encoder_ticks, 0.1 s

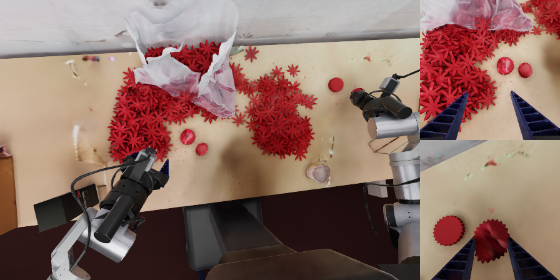R joints -20 -47 6 -74 -26 53 -51, 463 -529 56, 53 -33 -78, -52 -85 0, 49. L joints 24 79 -3 -135 50 30 79, 313 260 160, 57 -38 -73, -56 -83 0, 70. Camera 318 168 892, 4 -11 -99, -10 -99 10
1820,1518,2120,1202,1758,2654,1468,49,2324,2942,2012,511,2620,2395,2944,70

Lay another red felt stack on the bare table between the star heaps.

1862,1502,2135,1041,1742,2719,1458,8,2324,2942,2012,511,2620,2395,2944,70
